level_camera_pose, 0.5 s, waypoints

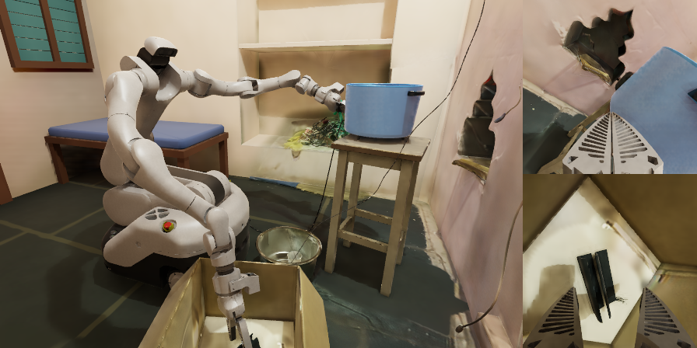R -62 788 618, 18 93 -30, 47 -36 -81, 118. L 473 196 1380, 72 40 -56, -21 -65 -73, 0. Camera 899, 0 34 94, 100 0 0
R484697404518593470547464419118 L618549595572540444479435427000

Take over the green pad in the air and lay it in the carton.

R480692391522589461543455422120 L618549595572541444479435427000
